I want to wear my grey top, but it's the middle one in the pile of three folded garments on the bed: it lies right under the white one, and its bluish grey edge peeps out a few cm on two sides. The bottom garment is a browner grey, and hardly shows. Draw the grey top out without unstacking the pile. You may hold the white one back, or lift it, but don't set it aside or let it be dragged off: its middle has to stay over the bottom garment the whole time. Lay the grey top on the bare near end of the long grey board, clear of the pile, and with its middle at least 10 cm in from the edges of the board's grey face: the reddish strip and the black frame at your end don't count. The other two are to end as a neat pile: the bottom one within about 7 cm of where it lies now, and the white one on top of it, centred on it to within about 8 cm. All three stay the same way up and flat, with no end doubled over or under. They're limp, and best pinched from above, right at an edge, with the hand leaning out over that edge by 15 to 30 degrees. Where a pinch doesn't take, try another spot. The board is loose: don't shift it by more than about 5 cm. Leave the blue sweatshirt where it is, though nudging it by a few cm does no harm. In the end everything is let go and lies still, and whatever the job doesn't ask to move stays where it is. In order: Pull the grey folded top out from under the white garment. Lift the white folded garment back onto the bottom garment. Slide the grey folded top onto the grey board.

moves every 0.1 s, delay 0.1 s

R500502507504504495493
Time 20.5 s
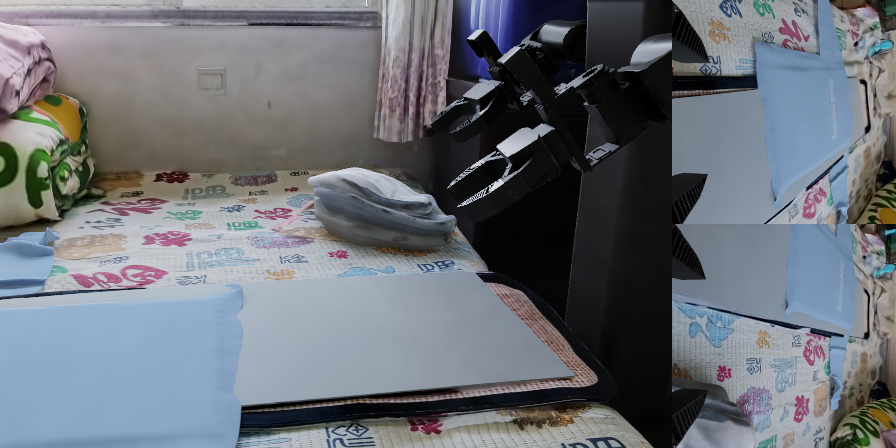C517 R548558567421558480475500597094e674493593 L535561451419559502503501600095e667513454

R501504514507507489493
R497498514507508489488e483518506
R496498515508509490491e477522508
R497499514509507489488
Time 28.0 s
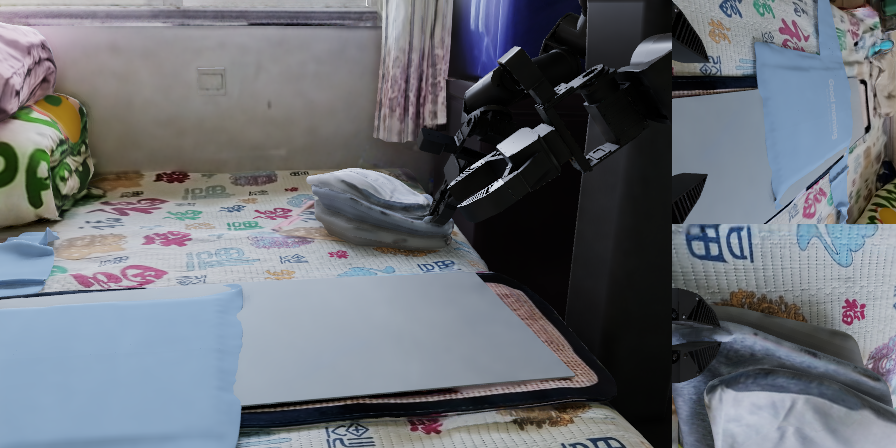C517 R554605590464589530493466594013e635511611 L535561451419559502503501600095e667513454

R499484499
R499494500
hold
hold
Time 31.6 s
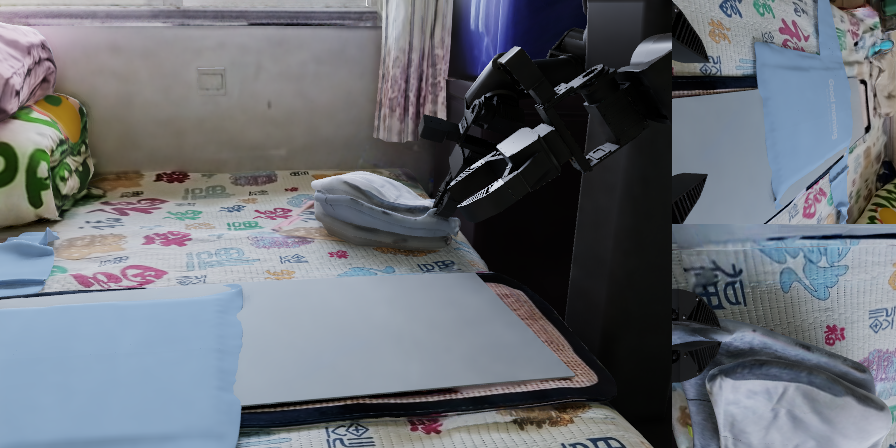C517 R553597572466588533501465594013e634517597 L535562451420560502503501600095e667513454

R495501469499507500490 L505510516503503493491
R494501468500508500490 L504508515503503494493e491502479
R494502470500507500490 L503506512502503495500e493500476
R494503471500507500490e486505478 L503507509501504495493
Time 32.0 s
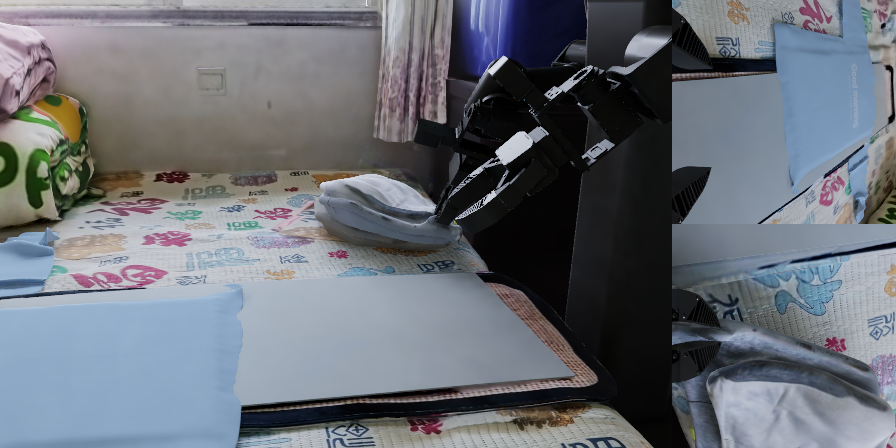C517 R552598560471589536511466593012e632521584 L538566457427567508507496600086e664514450

R494505470500508500490e483504478 L504509514503503494494
R494505472500506500490 L504507511502502495500
R496509476500505500490 L504508513502503495493e491502490
R495515478501506500490 L506511517503504493495e488503488
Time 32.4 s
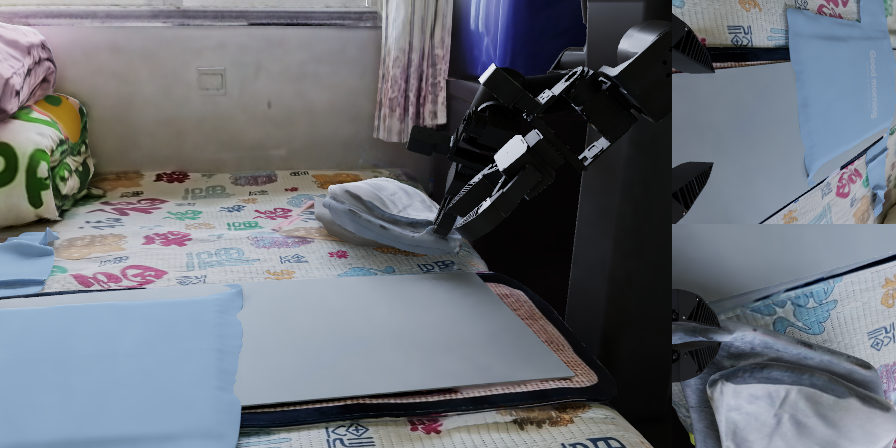C517 R549600548474589538520467592012e626522575 L540570462433573513510492599080e661515447

R498520483501504499490 L506513515503504492491
R499522491 L505512516504504492493
R500521498 L506512517504504492491
R500518501 L505511518503503493493
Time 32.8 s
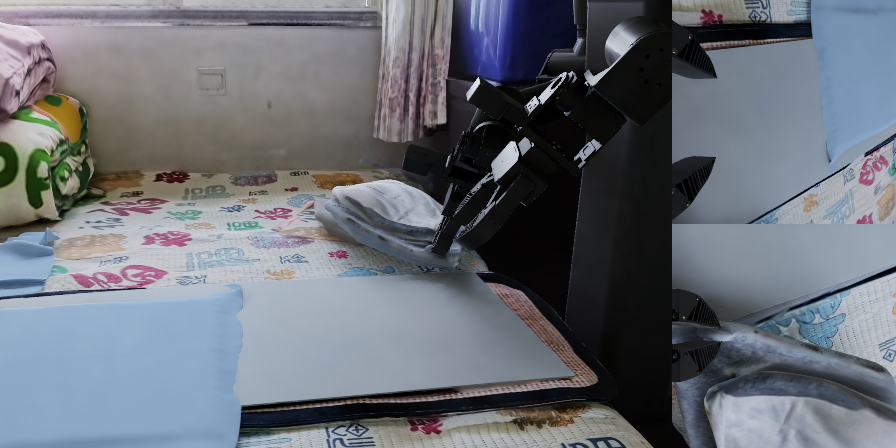C517 R548608542476589539524466591012e620523572 L543575468443579520515486598072e656517445

R500510501500501500519e489501508 L506512519503503492491e484505496
R500503501500501500519e489500511 L506512519504504492493e482504493
R500490501501499500534 L505512514503504492491
R499478502502500500524 L506512516503504492493
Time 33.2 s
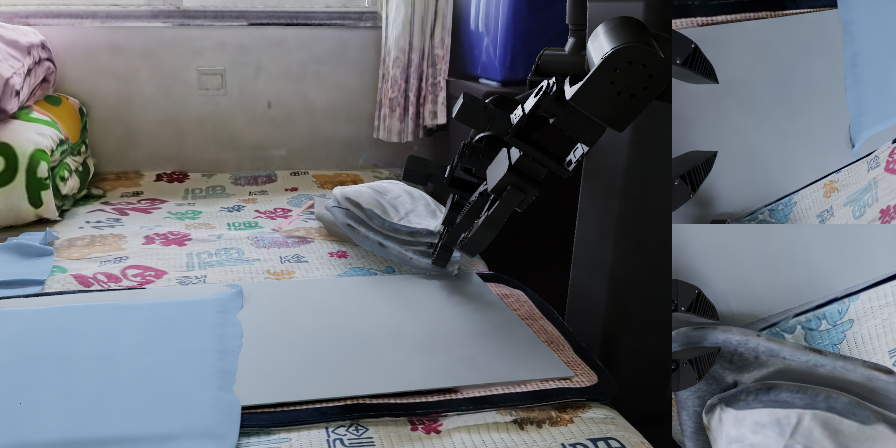C517 R549610542477589539524466591033e617523574 L546581476455585527518479596062e648519444

R492471507501500501515 L505512518504504492491
R486471515501501502505 L506512518504504492493e482503496
R479478525e490499520 L505510516503503493491e484502494
R478486525e486499520 L504510509501503495493
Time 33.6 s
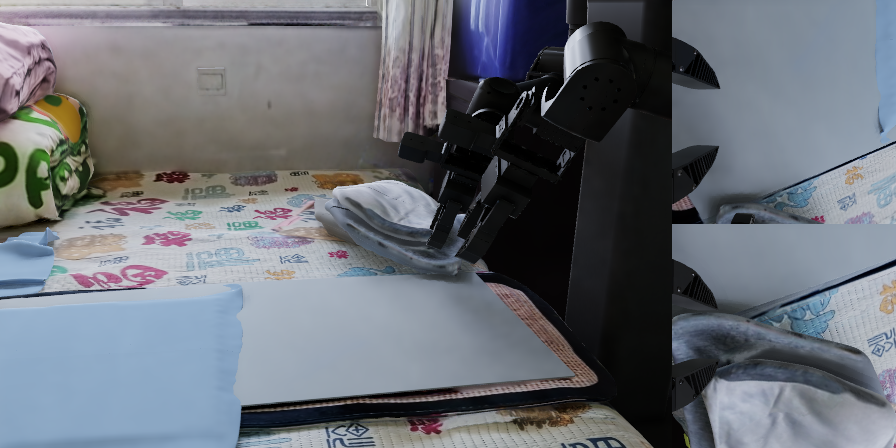C517 R545600545477589539525467591047e616523578 L549586483466588534520472594052e642521445

R478489525 L503507508501502496495
R484491518 L503505507501502496500
R487494517 L502504508502501497494e491499492
R489496515 L502504507502501498495e492498488
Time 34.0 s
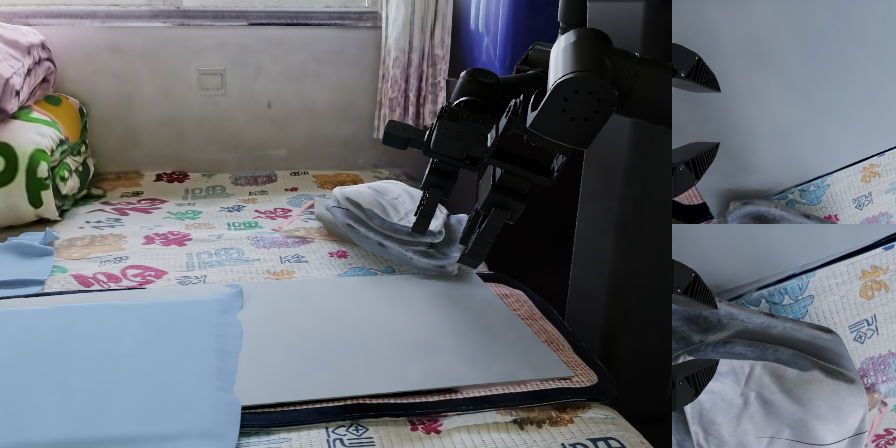C517 R539597551476589539525466591047e612523582 L550588486471589536521469593048e638522444

R490497514 L502506502500501497500
R491498511 L501503504
R492498510501501501500 L501502505501501499500e493498490
R493498511e493498510 L502502504501502498500e493497486
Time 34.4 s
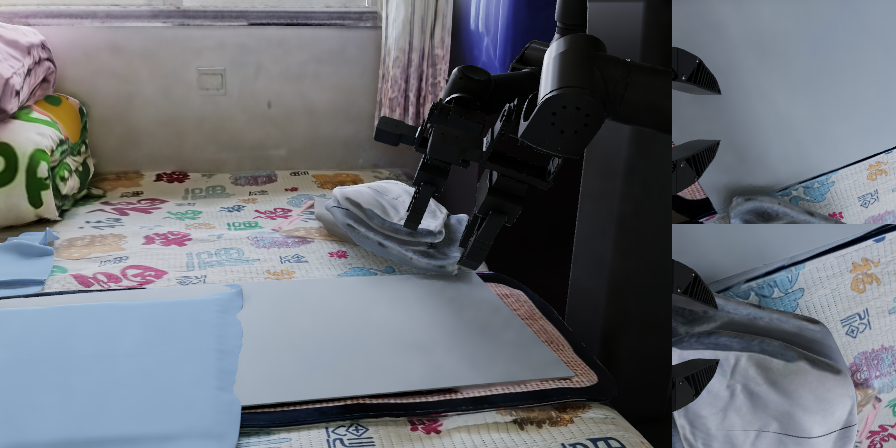C517 R536596554476589539525467591047e610522584 L551589489475589538521466592044e636521442

R494498511e493498511 L501504500
R493498511 L500502503501501499500
R496499508 L501502503
R497499507 Le495497490
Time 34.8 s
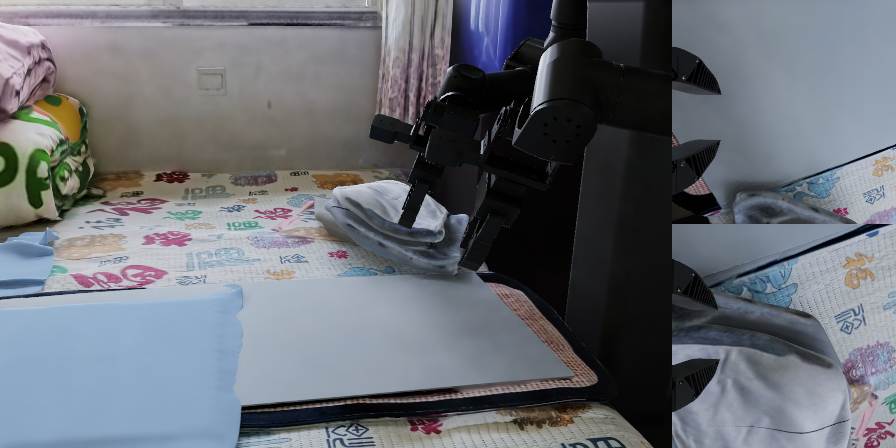C517 R534595556476589540526467591047e608522586 L552590489477589539521466592044e634521439

R498499505 Le496497490
R498499505 L500502497
R499500505
R499500505
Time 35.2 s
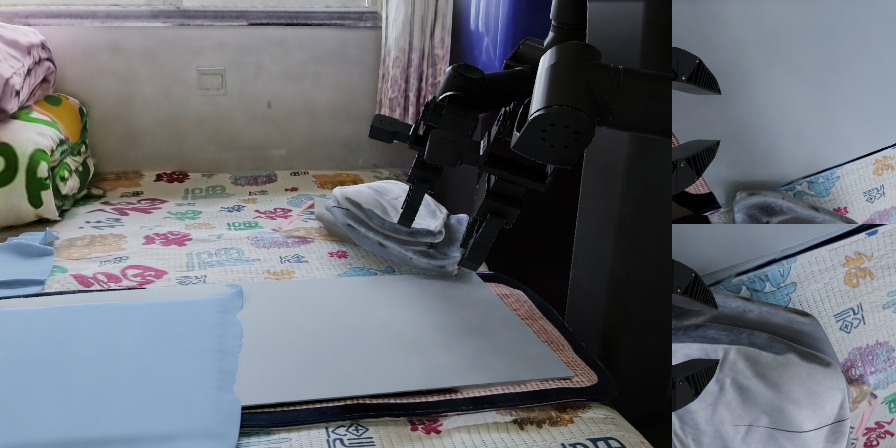C517 R534595557476589540526466591047e608522586 L552590489477589539521465591044e633520437

R499500503
R499500502
hold
hold
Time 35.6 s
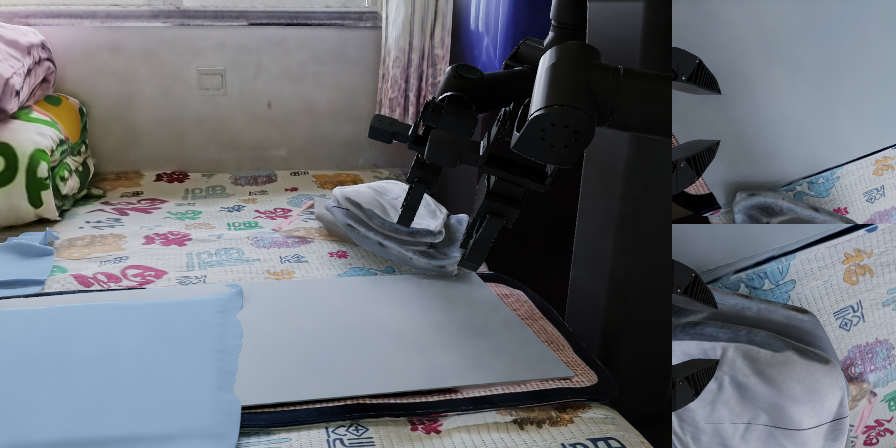C517 R534595557476588540526466590047e608522587 L552591489477589539521466591044e633520437

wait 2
R502502502
R503504503500499501500
R505506503
R504504501 Le495496489
R504504501500498500500 Le494495486
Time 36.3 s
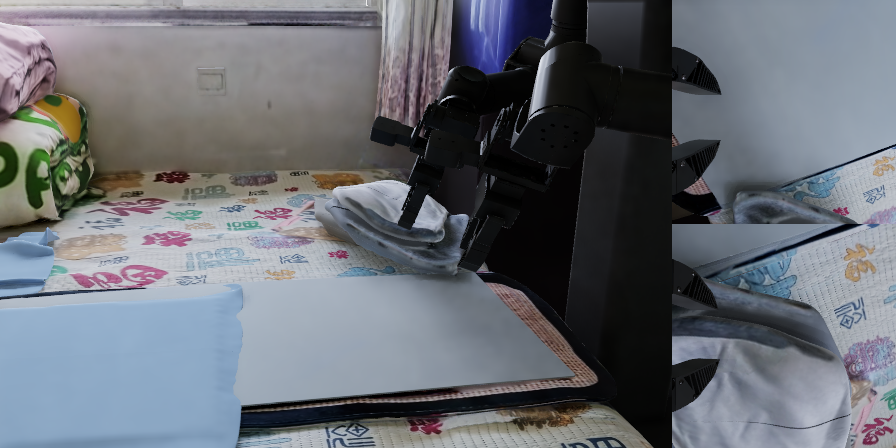C517 R534597559475588541526466590047e609522588 L551590489477589539521465591044e633520436

R504505502 L501501498
R505506503500498500500 L501499502
R504504501
R503505500 Le494495487
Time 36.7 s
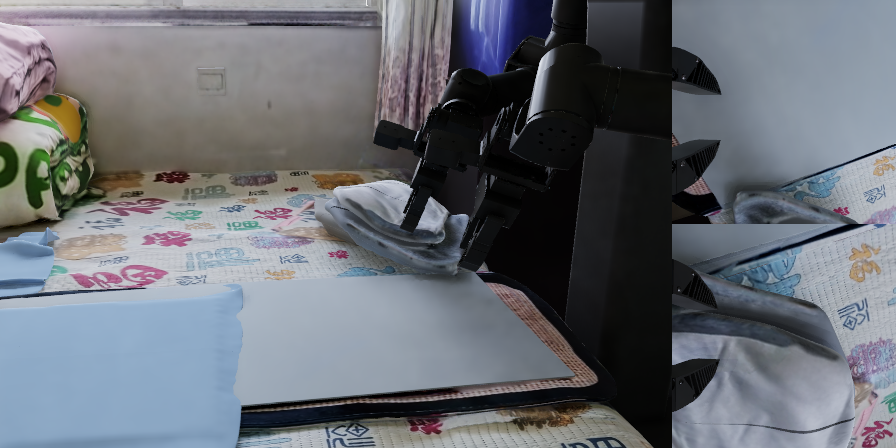C517 R536599560474588540524465591048e610521589 L551590489477589539522466591044e632519433

R502507499 Le494494485
R502507499 L500502497
R500500500
R500500500
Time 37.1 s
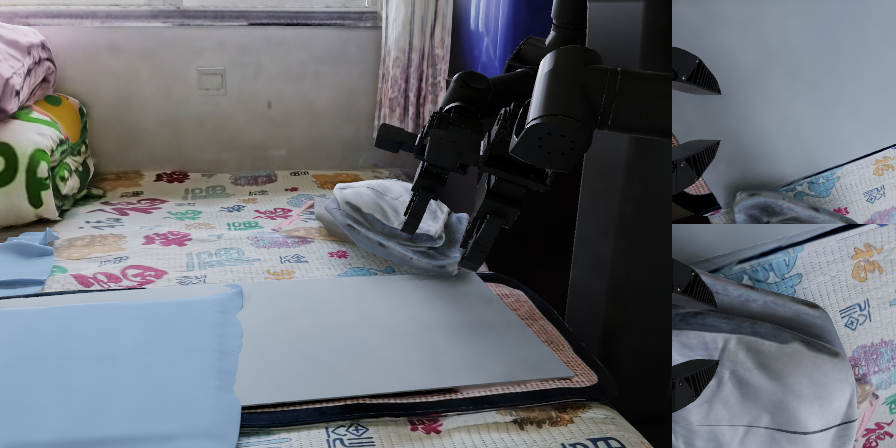C517 R536600560473588540523465591049e610521590 L552591489477589539522466591044e631518431

hold
hold
R500499500500500501480
R500498501500500501481
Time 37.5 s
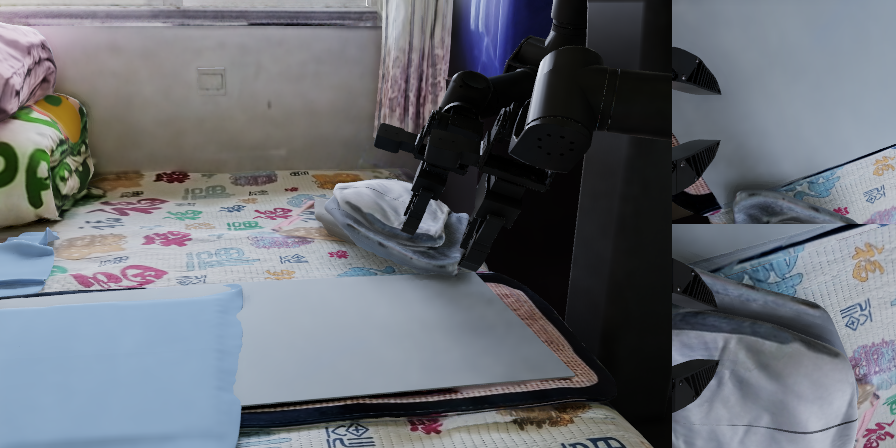C517 R535600561473587540524465591044e610521590 L552591489477589539522466591044e631517430

R501497501500500500466
R503498501500500499474
R503499503500500499472 L499502515
R503499504500500499482 L498505529
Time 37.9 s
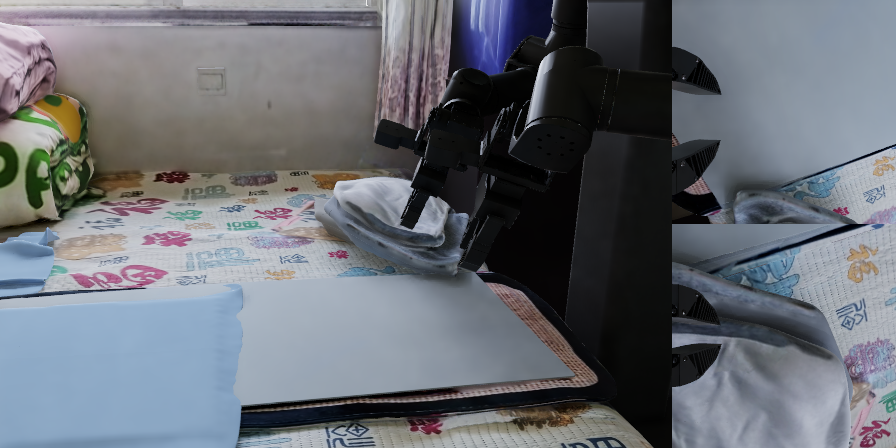C517 R535598560473588540524466591017e610521590 L551591489477589538521466592044e631518431

R502499502500500500485 L499504530e493505513
R501499501500500500486 L499504528e492504512
R501499500500500500486 L498506531
L499504529
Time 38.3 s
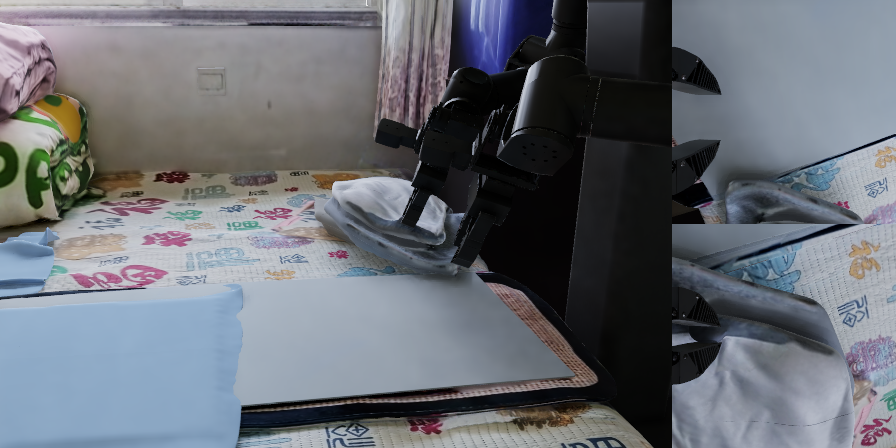C517 R536598561473588540524465591015e611521591 L551593501477589538521466592044e628520436

R502492503498497500490 L498504528
R503485506496493500490 L497506531
R501486507497494501490 L499503530
R504486515497495501490 L499504527
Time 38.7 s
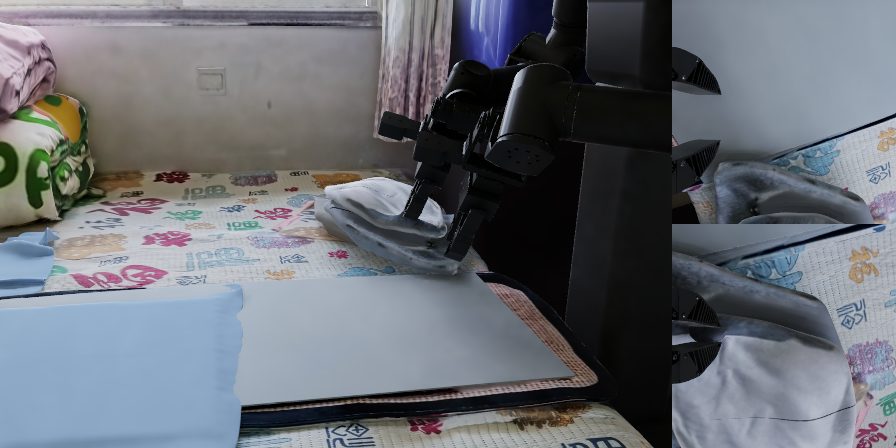C517 R537594564471589536518468593012e613519598 L550595514477589539522465591044e625522445

R509485523495494501489 L497505529e487502514
R507487525497495501491 L499503530e487501510
R508489525497494501491e518488524 L499505526
R508490524496494501491e519486524 L498506527
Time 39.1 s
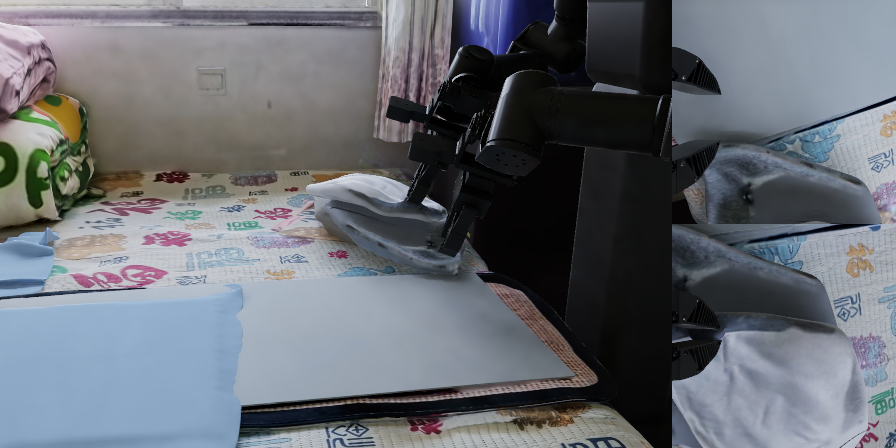C517 R539590572468590529511473596010e617515608 L549597523477589539521466592044e622523450

R508491527498496501491 L499505527
R505494516499497500491 L499503517
R504496510498497500491 L499503514e487498500
R503497508497497500491 L498504513e485498498
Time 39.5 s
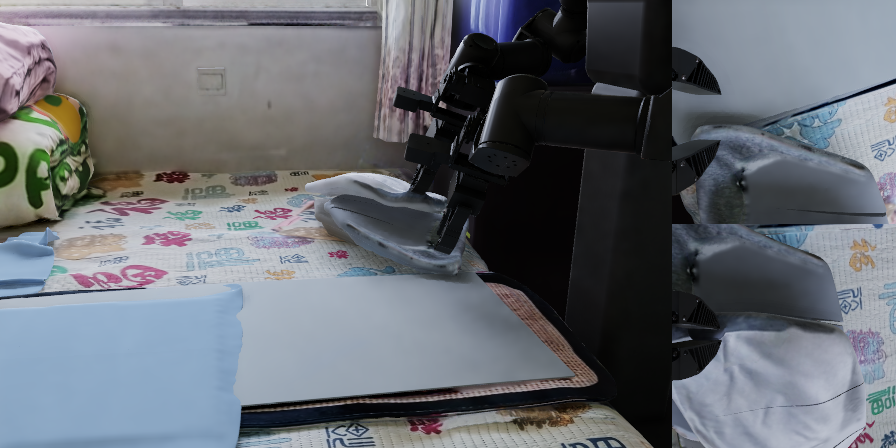C517 R542587580466591523504477597010e622510617 L549599533477589539521465591044e619523455

R503497510499498501491 L499506510
R503497508499498501491 L500504510
R503497506 L499502510
R501497506499498500491 L498501509e489498500
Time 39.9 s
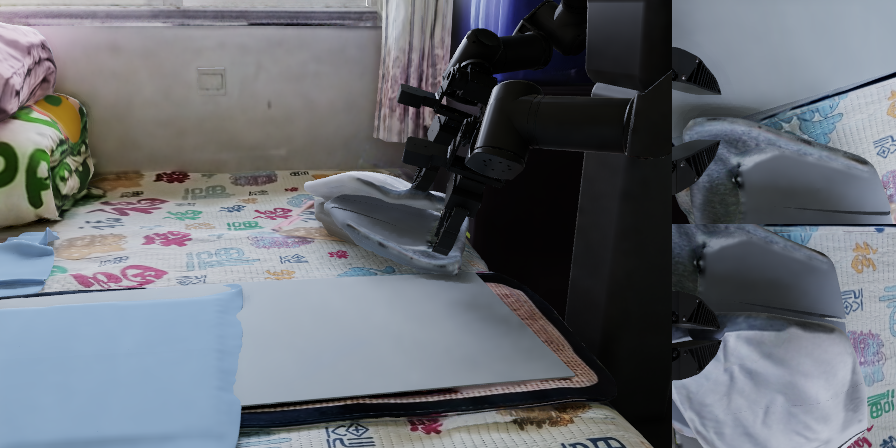C517 R544586584465591521502479598010e624506622 L548601536477589539521466592044e615523455

R501498504 L499502508e488498498
R501498505499498501491e505496504 L499504506
R502498503 L500503506
R501498502 L500500505
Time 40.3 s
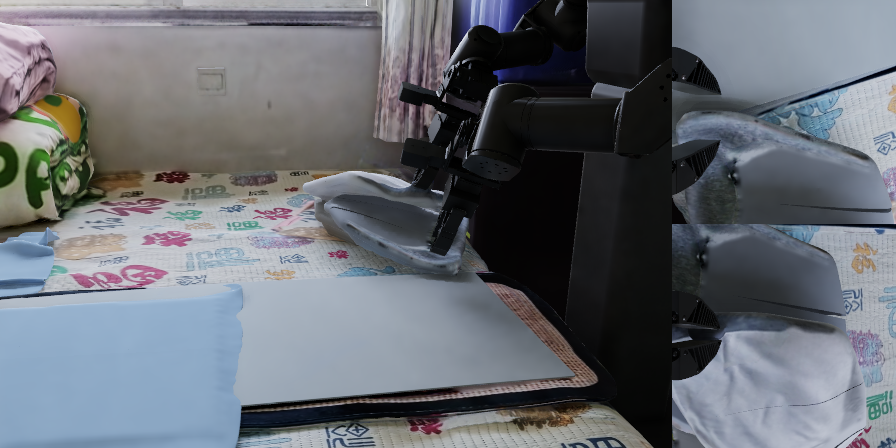C517 R544586586464591518499480598010e625504624 L548602538477589539521466592044e613523455

L500499504e495499499
L499499502e495499498
hold
hold
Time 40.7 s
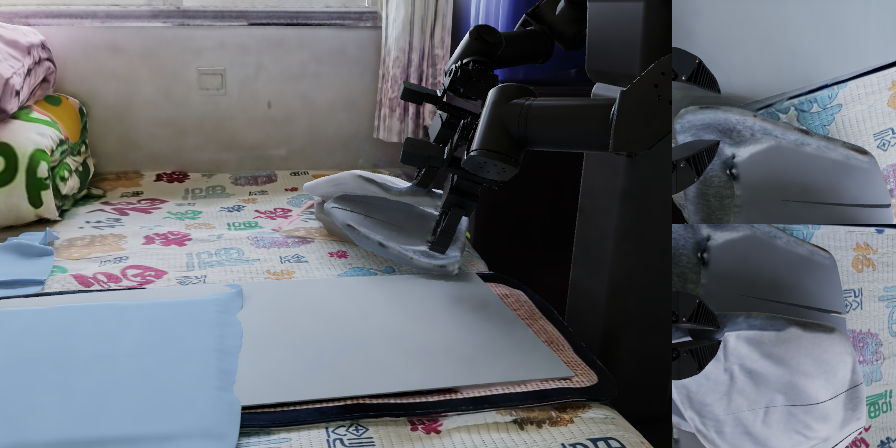C517 R544585586464591518499480598010e625504624 L548602539477589539521466591044e611522455

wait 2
L501502503
L502504505
L502504508
L501502506e491498499
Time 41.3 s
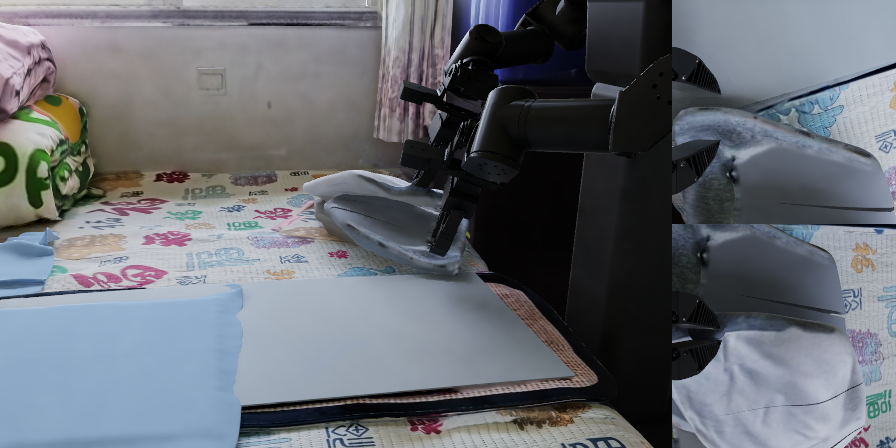C517 R544585586464591518499480598010e625504624 L548603540477589539521466592044e611522456

L501502505500500499500e489497498
L500504503
L501504506
L501501506
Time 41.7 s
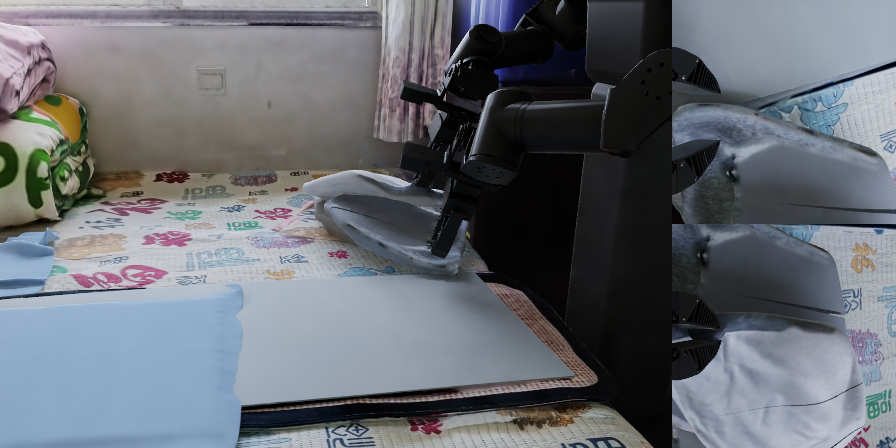C517 R544585586464591518499480598010e625504624 L549605542478590538521466592044e609522456

L499502503
L499505502e491497497
L499506502e490497497
L499507499
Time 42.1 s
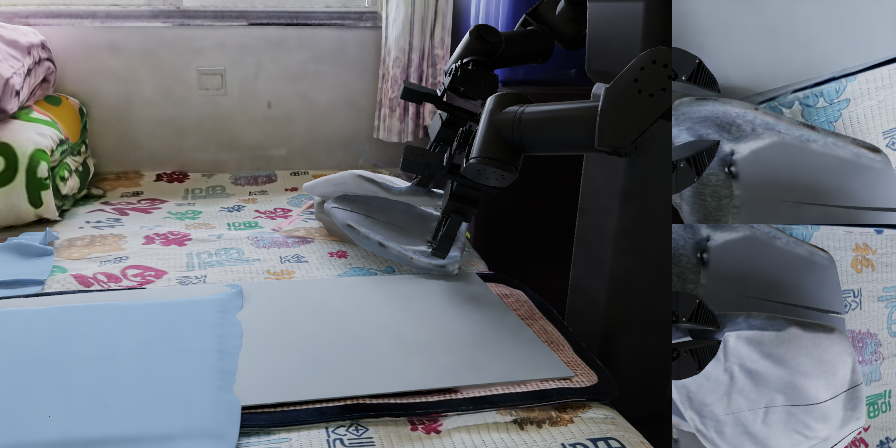C517 R544585586464591518499480598010e625504624 L549607543478589539521465591044e607521456

L500507499
L500507500
L500506501
L499505502e492497499
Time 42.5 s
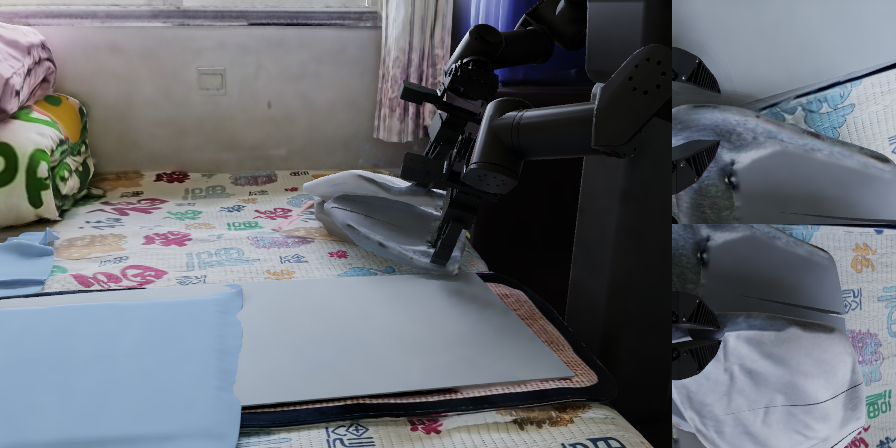C517 R544585586464591518499480598010e625504624 L549610542478590538521466592044e606521456

L499505502e491497499
L499507499
L500508499
L500507500
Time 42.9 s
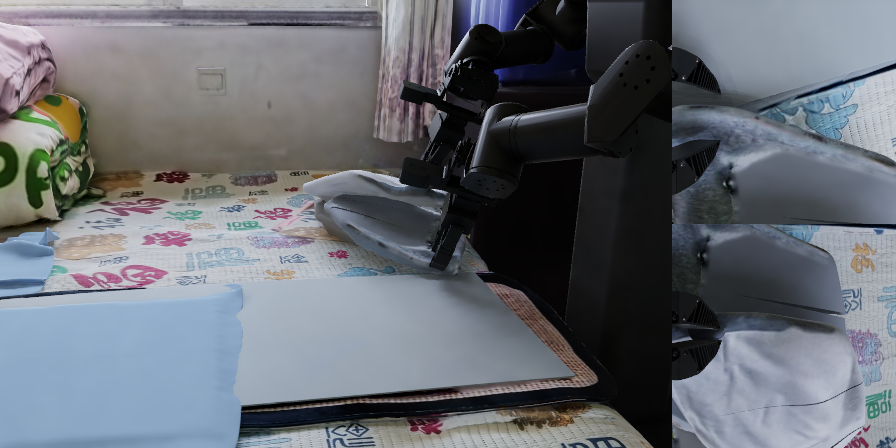C517 R544585586464591518499480598010e625504624 L549612543478589539521465591044e604520456

L500500500
L500500500500500500500
hold
hold
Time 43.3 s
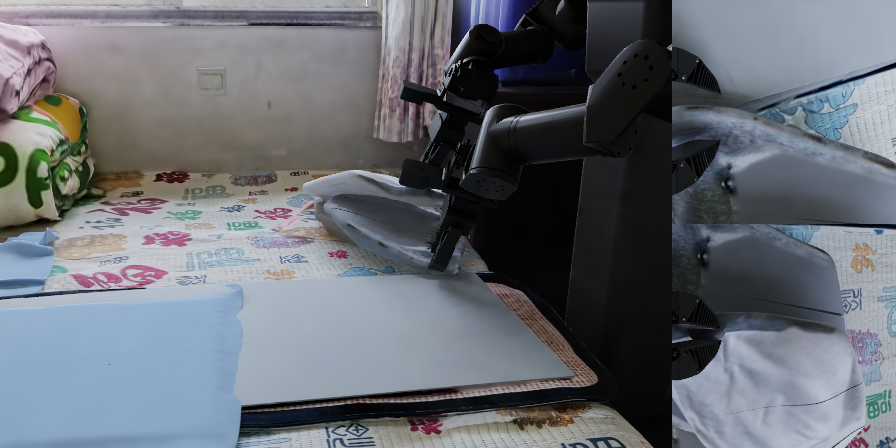C517 R544585586464591518499480598010e625504624 L548612543478589539521465591044e604520456

L500499501500500500482
L500498502500500500482
L500497501500500500469
L500498499499500500476
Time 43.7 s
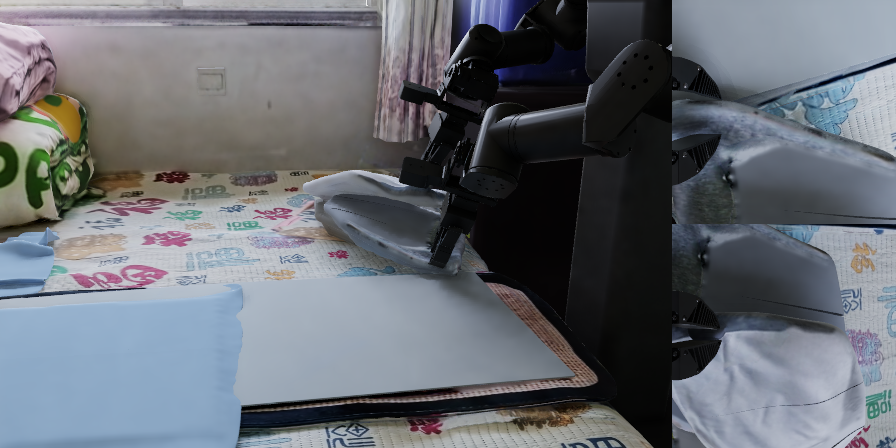C517 R544585586464591518499480598010e625504624 L549611545478589540521464591026e604520456

L500499498499500500474
L502497500500500500481
L503496502500500500487e494498495
L502496502500500500487e493497494
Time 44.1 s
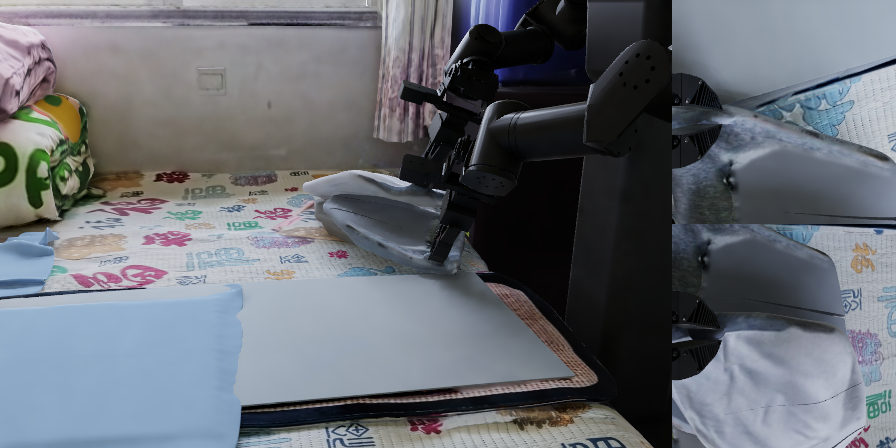C517 R544585586464591518499480598010e625504624 L549610544478589539521465591013e604520456

L498486500500501500487
L497476500
L496470499
L496467499
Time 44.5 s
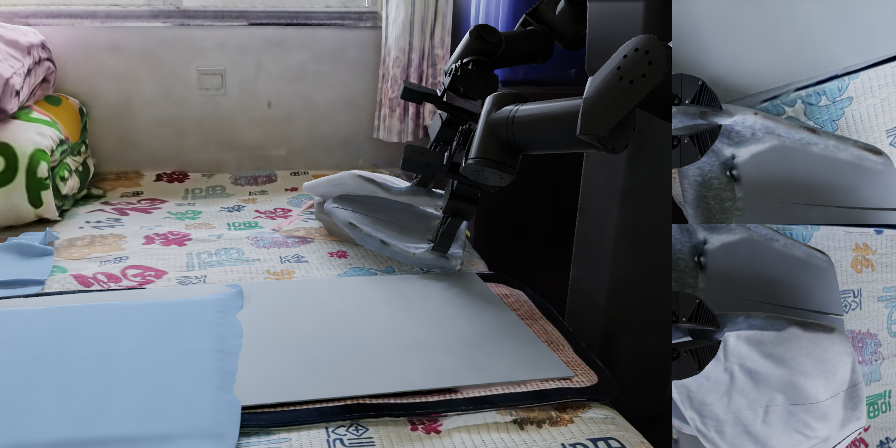C517 R544585586464591518499480598010e625504624 L550603543479590539521465591013e602519452

L496479500
L497492500
L499498500
L498499500
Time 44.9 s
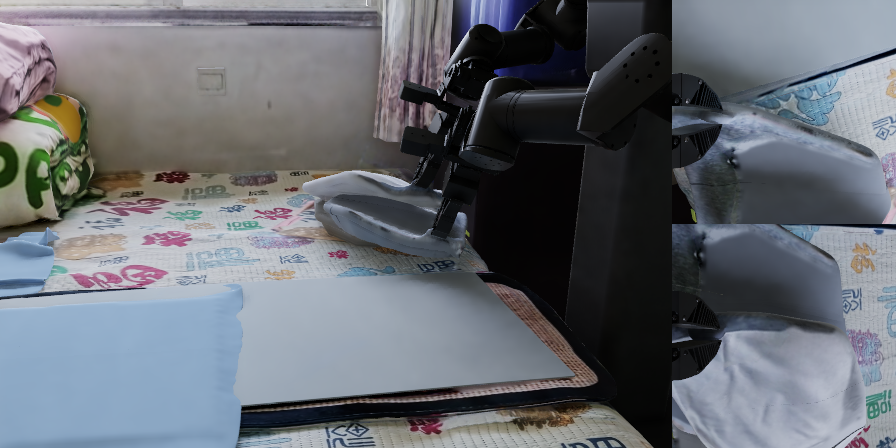C517 R544585586464591518499480598010e625504624 L549598543479589539521465591013e602519450

L498499500
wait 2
L499499491
L499498482
L499499470
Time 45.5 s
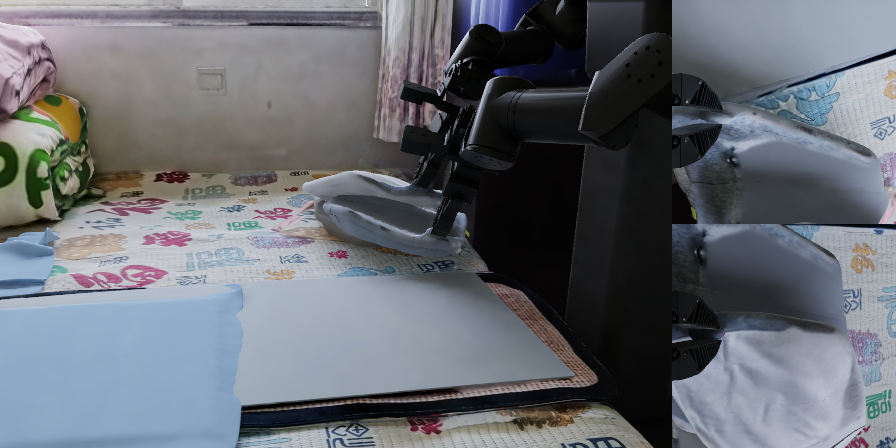C517 R544585586464591518499480598010e625504624 L548597540478589540521465591013e603519447

L500499465
L500499472
L500500473
L501499470
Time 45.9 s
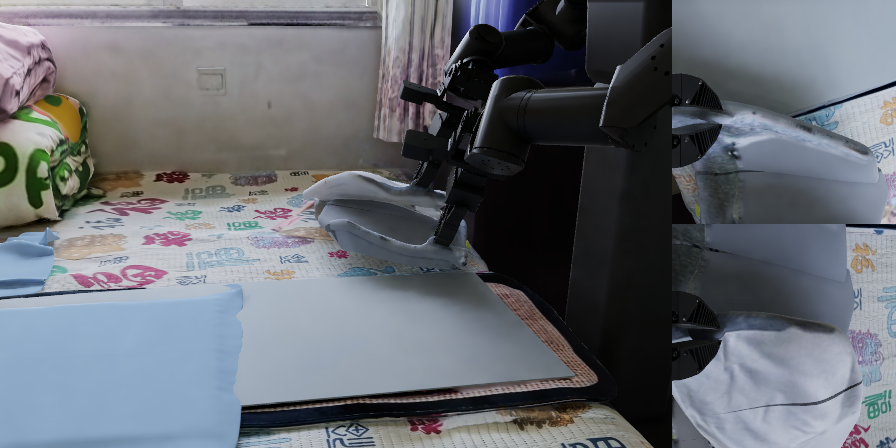C517 R544585586464591518499480598010e625504624 L548596528478589540521464591012e605516437

L500501464499499500490
L500501465
L501500466500498500490
L501501465e514493479
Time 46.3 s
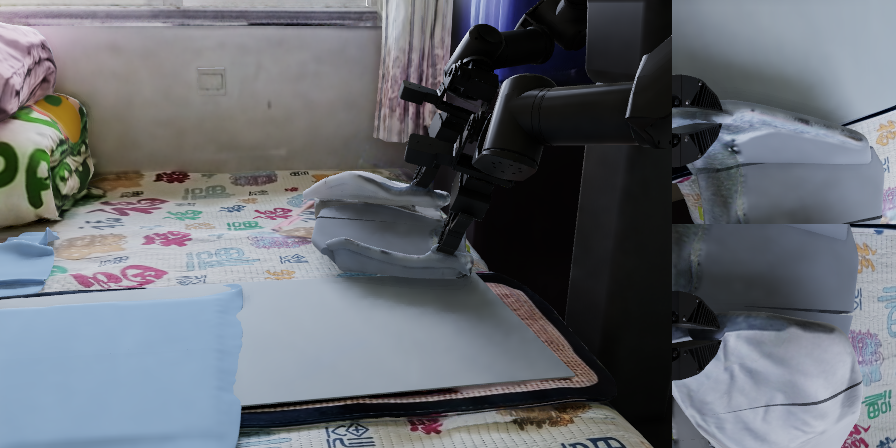C517 R544585586464591518499480598010e625504624 L548596515477589539520465592011e608514428

L501501466500498500490
L501502464500498500490
L501503463499498500490
L501503464499498500490
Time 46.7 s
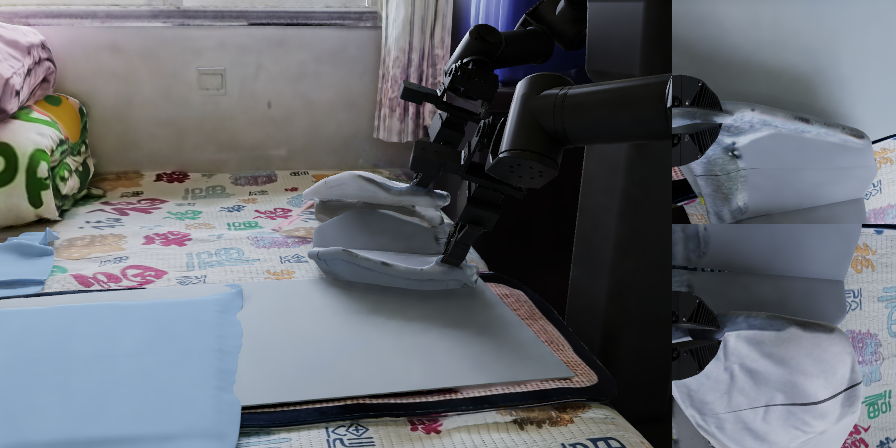C517 R544585586464591518499480598010e625504624 L547596501476589539517464592011e612510420

L501503464499497500490
L501503463
R500503500 L501503464499498500490
R501505500501501499491 L501504463
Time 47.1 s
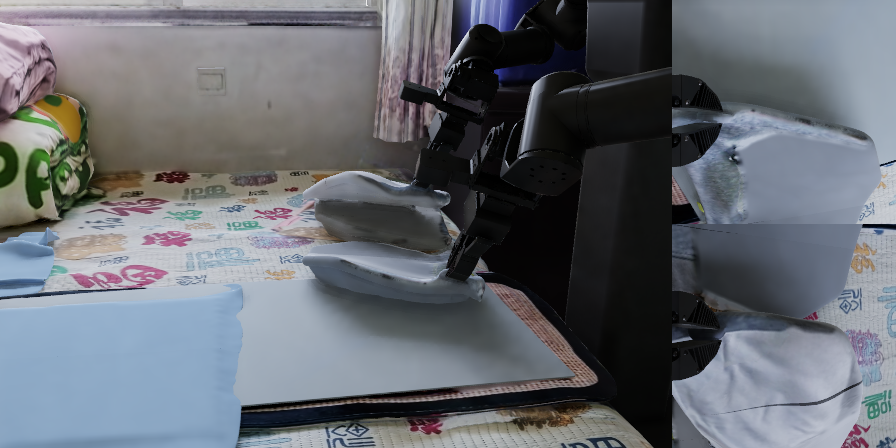C517 R544585586464591518499480598010e625504624 L547597485474589538514465593011e616504411

R501505500 L500504464499498500490
R500509500501503500491 L500506464499497500490e510492490
R501513500502504500491 L500509461499497500490e511492491
R502513500502503499491 L501509465
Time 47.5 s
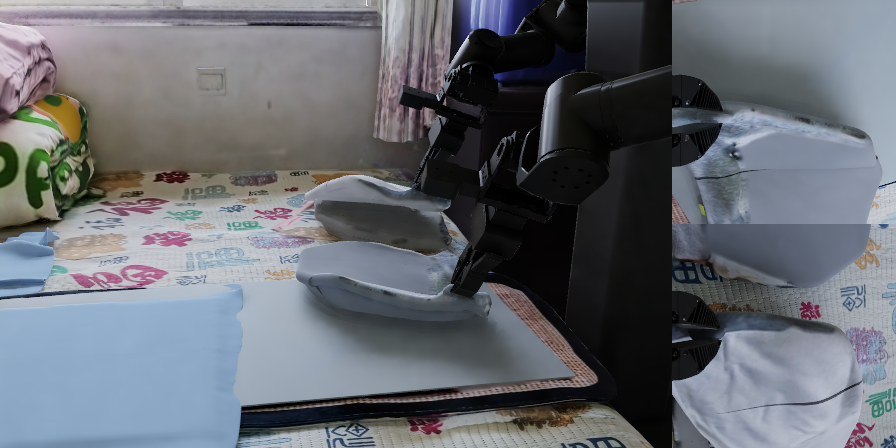C517 R545589586465591521502478598010e625506622 L547599471472589537511465593011e619500407

R501514500503503500491 L501511472499498499490
R500516501503504500491 L501513476
R502516498502504499491 L502513478
R500513500502503500491 L502512483
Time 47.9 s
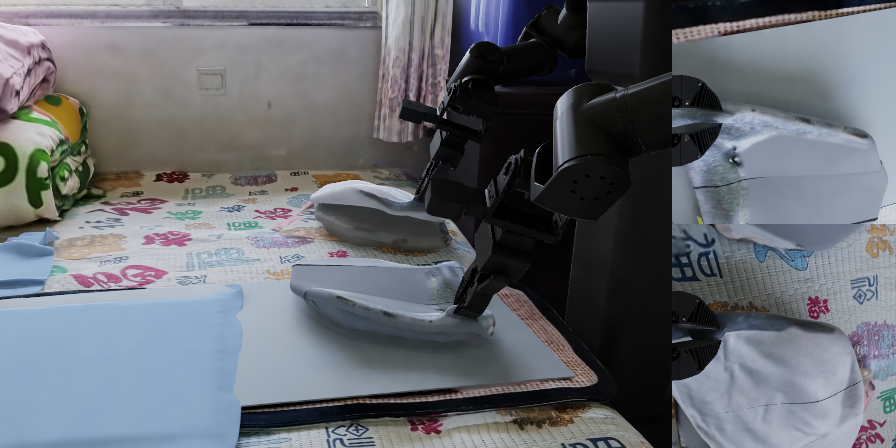C517 R545595586467591526506475597010e625509618 L546602462472589537509464593011e621498405

R500511500 L503512488499499499490
R501509500501501500491 L503511491
R501507500 L503510494
R500505499500501500491 L504507497
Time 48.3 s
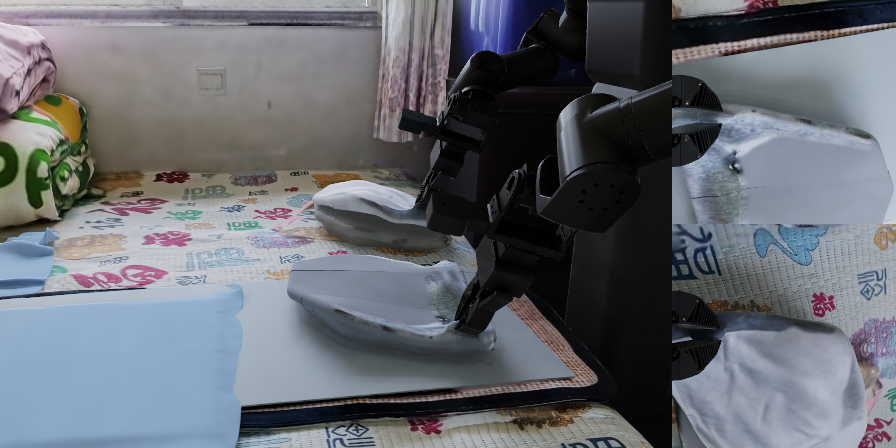C517 R546598586467590528508473596010e625511616 L546605459471589536508465593011e621498405

R500505500 L504508498
R499505500 L503509498
R500505500 L503510497
R500505499 L503509497
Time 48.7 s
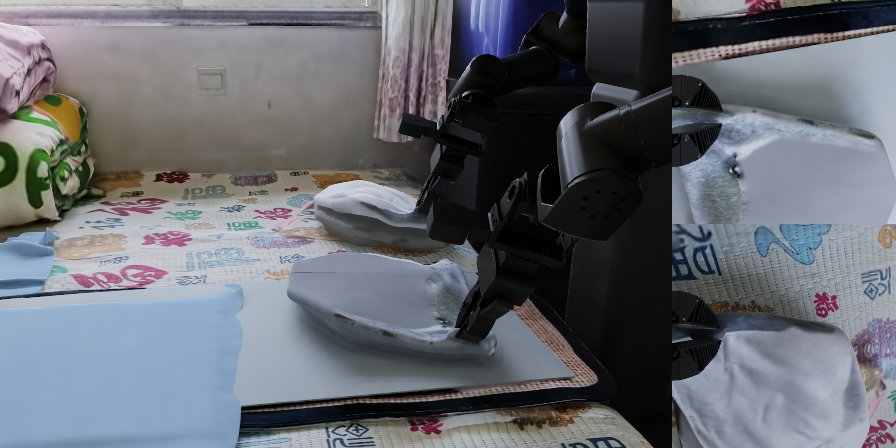C517 R546600586467590528508473596010e625511615 L546608458471589536508465593011e620499405

R500503499 L503506499
L502503500
L502502500
L502502500
